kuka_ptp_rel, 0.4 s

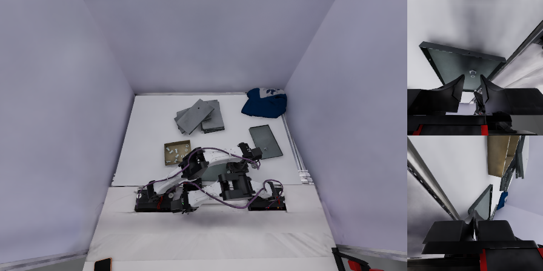R joints 97 133 88 -56 56 19, 84 64 22, 83 2 -56, 55 -11 83, 0. L joints -73 142 125 -74 0 4, 131 -117 32, 0 1 -100, -98 -22 0, 43. Camera -167 40 969, 50 -1 -87, -1 -100 0

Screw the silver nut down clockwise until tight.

L: PTP_REL {A1 2.24, A2 -2.38, A3 -4.77, A4 2.03, A5 -0.02, A6 -29.58}
L: GRIP(44.2)
